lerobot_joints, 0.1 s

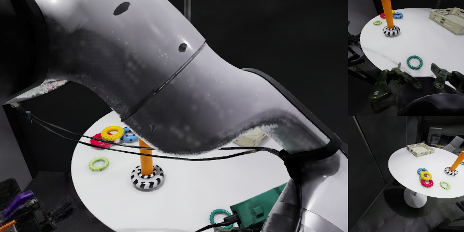R joints -39 60 -12 -79 56 94 35, 527 -320 47, 27 77 -57, 94 -34 -1, 88. Camera 187 -481 528, 61 63 -48, 72 -69 -1
{"j1.pos": -39.4, "j2.pos": 59.7, "j3.pos": -12.2, "j4.pos": -79.1, "j5.pos": 55.9, "j6.pos": 93.8, "j7.pos": 34.7, "grip.pos": 100}

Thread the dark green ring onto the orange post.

{"j1.pos": -37.2, "j2.pos": 60.7, "j3.pos": -10.3, "j4.pos": -81.4, "j5.pos": 57.8, "j6.pos": 98.5, "j7.pos": 33.7, "grip.pos": 100}
